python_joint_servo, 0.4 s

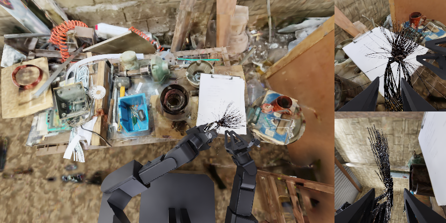R joints -1 0 -10 -98 -97 -1 38, 463 -175 207, 86 47 19, 16 10 -98, 44. L joints 38 -15 -54 99 29 3 -47, 476 -75 228, 61 -65 -46, -78 -61 -17, 34. Camera 374 99 885, 25 1 -97, 4 -100 0
right.servo_j([-0.026, 0.007, -0.171, -1.716, -1.696, -0.022, 0.658])
right.gripper.move(0.044)
left.servo_j([0.655, -0.255, -0.939, 1.728, 0.505, 0.054, -0.821])
left.gripper.move(0.034)

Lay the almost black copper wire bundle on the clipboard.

right.servo_j([-0.029, 0.028, -0.157, -1.710, -1.695, -0.023, 0.653])
right.gripper.move(0.045)
left.servo_j([0.685, -0.231, -0.954, 1.680, 0.523, 0.012, -0.802])
left.gripper.move(0.000)
